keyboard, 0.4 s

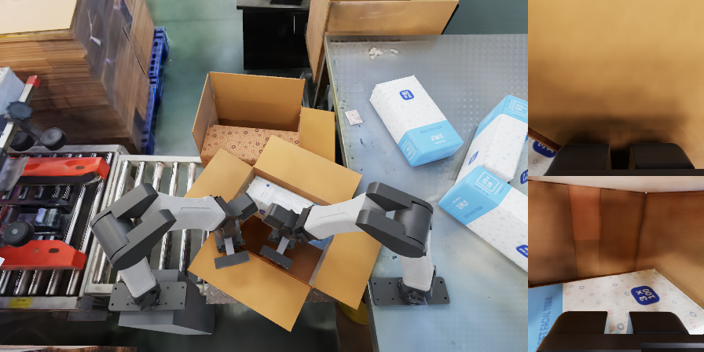R 73 945 361, -22 93 30, -86 -33 40, 0. L -111 935 331, 1 100 6, -97 2 -23, 0. Camera 1212, 0 88 48, 100 0 0

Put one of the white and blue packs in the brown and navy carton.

R> a2 f49 w2 k1 e1 l1
